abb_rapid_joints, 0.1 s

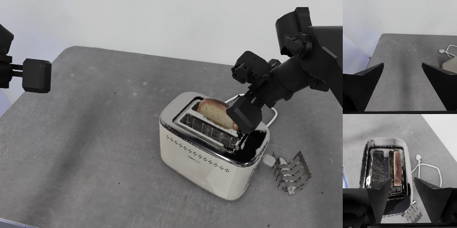R joints 13 107 108 -68 -22 -47, 406 -152 220, 28 45 -85, 89 -46 5, 51. L joints 1 71 79 -48 -1 0, 352 317 282, 77 3 -64, 3 -100 -1, 86. Camera -31 -80 630, 68 13 -72, 19 -98 0
T_ROB_R: MoveAbsJ [12.6,106.7,107.9,-67.5,-22.3,-46.5], vmax, fine, tool0;
T_ROB_R: g_MoveTo 51.1;
T_ROB_L: MoveAbsJ [1.0,70.7,78.9,-47.7,-1.0,-0.2], vmax, fine, tool0;
T_ROB_L: g_MoveTo 86.0;

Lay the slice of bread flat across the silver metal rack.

T_ROB_R: MoveAbsJ [13.9,108.0,108.1,-66.7,-22.2,-46.2], vmax, fine, tool0;
T_ROB_R: g_MoveTo 51.6;
